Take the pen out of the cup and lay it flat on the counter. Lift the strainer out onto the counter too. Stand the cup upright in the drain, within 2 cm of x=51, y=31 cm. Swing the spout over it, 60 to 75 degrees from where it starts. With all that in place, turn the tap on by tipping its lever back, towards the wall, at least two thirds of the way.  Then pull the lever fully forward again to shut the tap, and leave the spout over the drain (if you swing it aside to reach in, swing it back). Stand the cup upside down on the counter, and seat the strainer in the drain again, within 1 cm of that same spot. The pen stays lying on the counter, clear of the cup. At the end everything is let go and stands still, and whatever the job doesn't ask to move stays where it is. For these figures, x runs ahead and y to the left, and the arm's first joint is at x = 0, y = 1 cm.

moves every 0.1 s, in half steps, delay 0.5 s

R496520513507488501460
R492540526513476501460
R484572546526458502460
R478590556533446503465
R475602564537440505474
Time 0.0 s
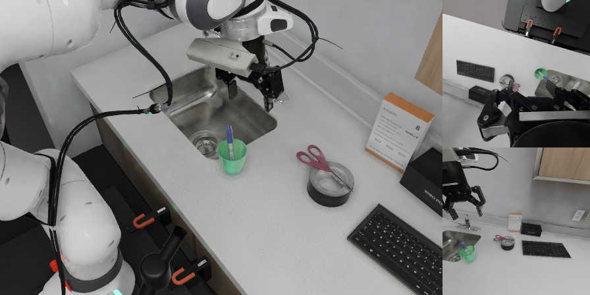C549 R516666423511599492421514560087e417592352

R477604566537438505484
R479598569537442505493
R481596564535444503500
R486570550526458502500
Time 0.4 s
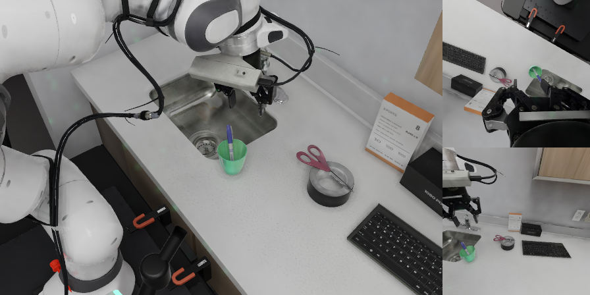C549 R513679431508599510407504536056e419593349

R490548537520472502500
R499516518510486501500
R500504506504496501500
hold
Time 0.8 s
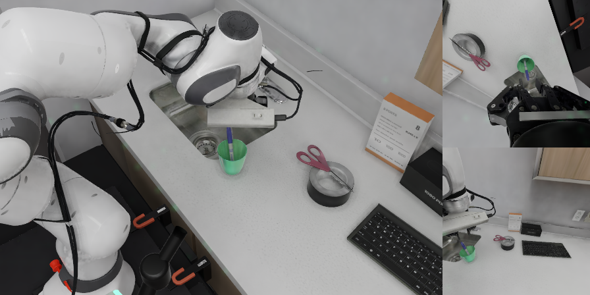C549 R508700444495593535400498491040e429592348

hold
hold
hold
R498518511
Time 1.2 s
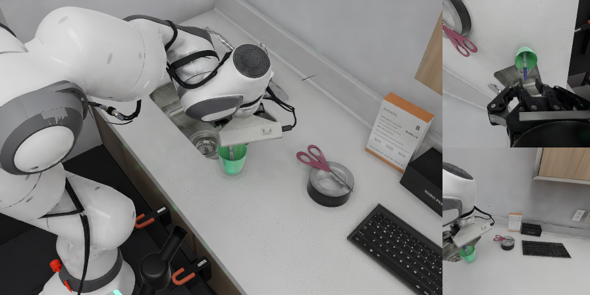C549 R507707448490590542402498479040e438591351

R495540523
R494564536500502500500
R495572537
R499556530
R502542521
R503516511501502499460
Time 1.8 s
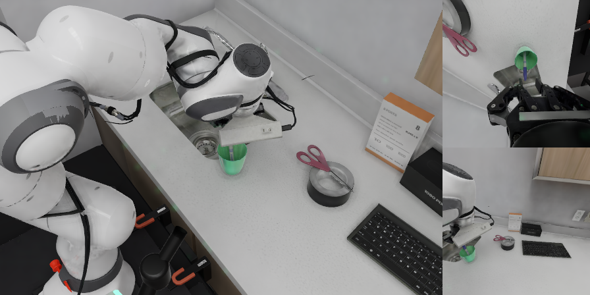C549 R506710450489590542402498479040e440591355

R502504504501502499460
R503498500501500499463
R501500499500500500472
R501500499500500500481
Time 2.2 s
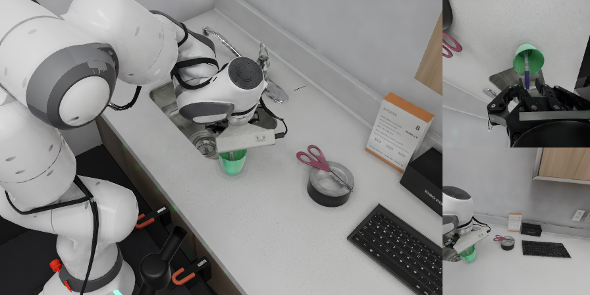C549 R504722456489590541402498480040e445591367

R501500499500500500485
R501500499500500500485
R501478496500500500485
R500454494
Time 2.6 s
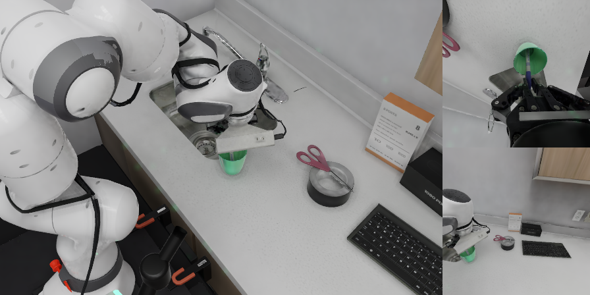C549 R505722456490590542402498480015e445591369

R498416493
R498400490
R498416493
R498440496
R500480500
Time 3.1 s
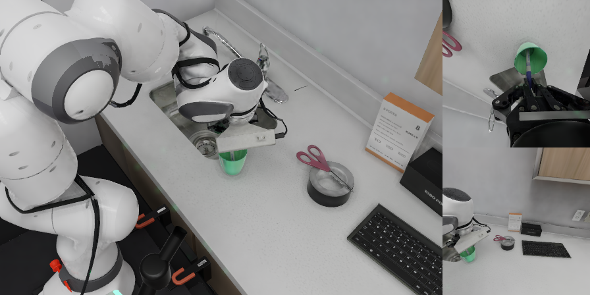C549 R505718456490590542402499480015e443591365

R500494500
hold
hold
hold
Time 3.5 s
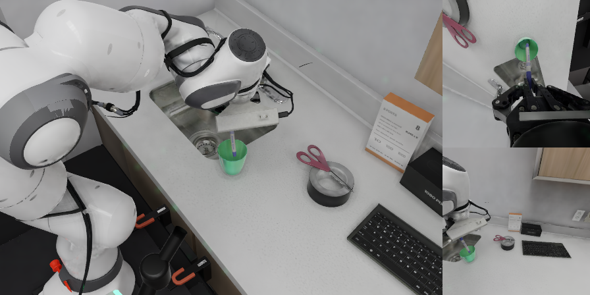C549 R505700455490590542402498480015e438591352

hold
R513508501491500497490
R524518498481500496490
R545532496463502495490
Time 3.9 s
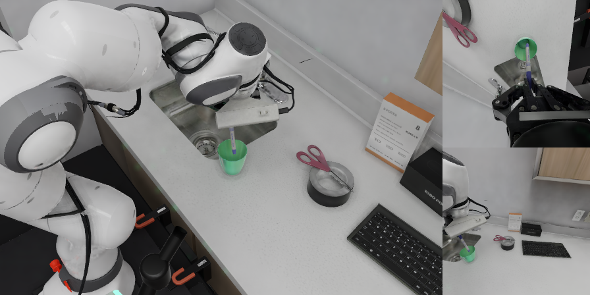C549 R505700455490590541402498480015e438591354

R558538494455504493490
R568542492447504492490
R566544491446504490490
R570542489445504492490
R571540492446504490490
R569540494447502492490
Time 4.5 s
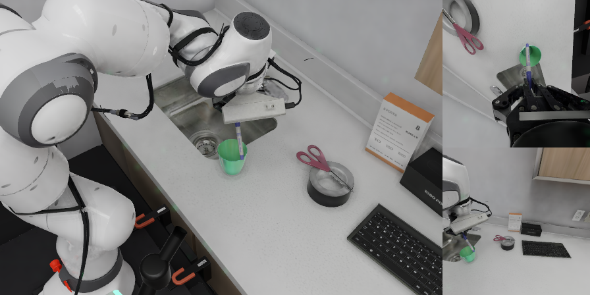C549 R513706453494598521402498482015e442591365

R569542494446502490490
R558568497455504493490
R550594500463504493490
R527592498481502496490
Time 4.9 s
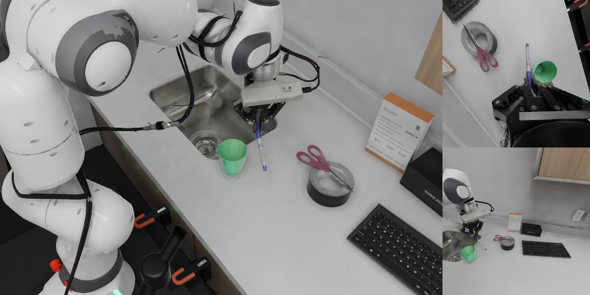C549 R527716451500598482401497485015e451597388

R510570501
R500540503
R499536501
R500526503500500500517
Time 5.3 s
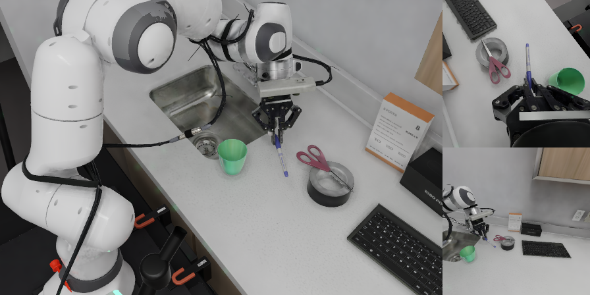C549 R538731449505587450401498488015e461609409

R500508503500500500517
R500494503501500501517
R499496501501500501509
R497500500
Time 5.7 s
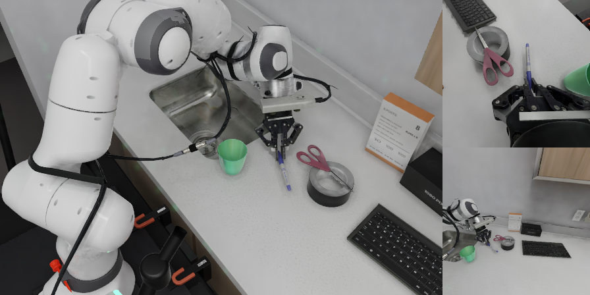C549 R540743449505585448401499488015e465617417

hold
hold
hold
hold
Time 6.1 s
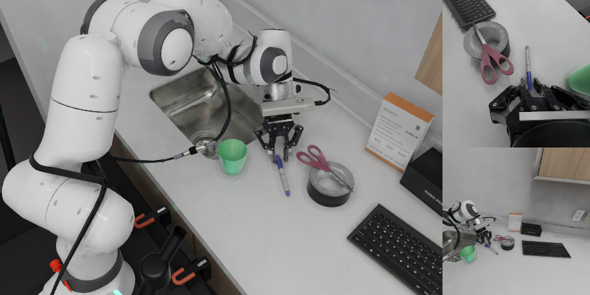C549 R540744450505585448401498488032e465618417

hold
R500476500
R500452500
R483416512501510499493
R471402525503518497493
R435436560510536495495
R412478582514552494500
R401512594515558495500
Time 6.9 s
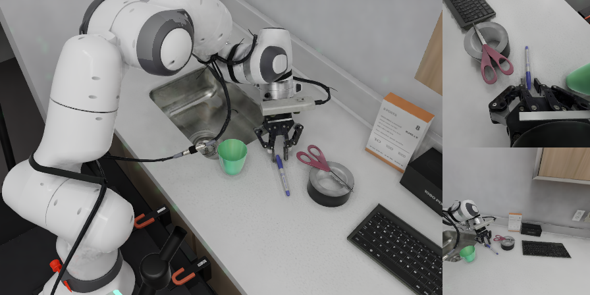C549 R539737450504586449401499489031e463615415

R407512593514558494500
R408508592517558494500
R407510591515558492500
R405526589517556494500
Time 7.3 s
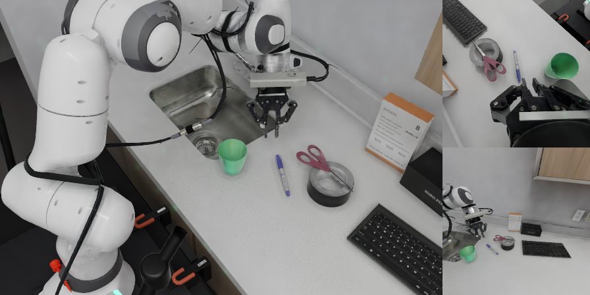C549 R528726461495590456401502514025e460610412

R409538585515552492500
R429576570511540494500
R442602558508528497500
R466626539504514498500
